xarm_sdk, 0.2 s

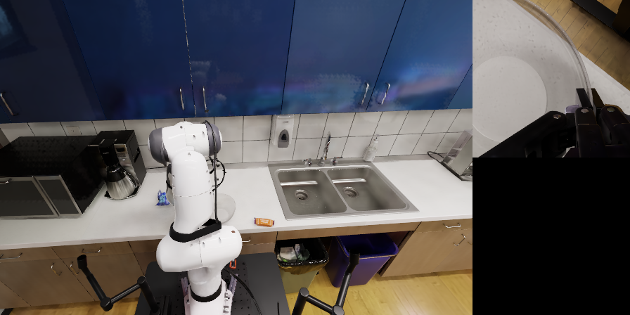R 409 24 259, -15 -36 -92, -63 75 -19, 4. Camera -404 -76 1219, 82 -7 -57, -8 -100 0
arm.set_servo_cartesian([409.3, 23.6, 258.9, -168.3, -19.7, -144.0])
arm.set_gripper_position(43)

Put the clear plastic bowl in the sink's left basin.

arm.set_servo_cartesian([408.9, 22.2, 261.4, -168.3, -19.6, -144.3])
arm.set_gripper_position(0)
